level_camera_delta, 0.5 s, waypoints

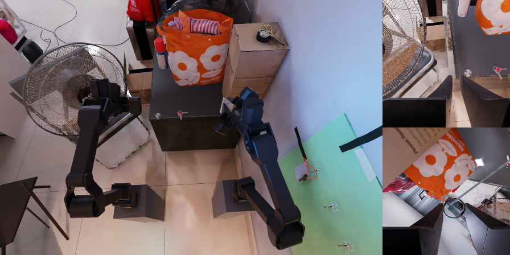R 131 587 423, -26 37 89, -55 70 -45, 24. L -291 641 463, 1 71 71, 100 0 -2, 10. Camera 911, -1 88 47, 100 1 0

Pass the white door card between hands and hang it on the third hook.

R581486381487531494497 L481499498504490499501
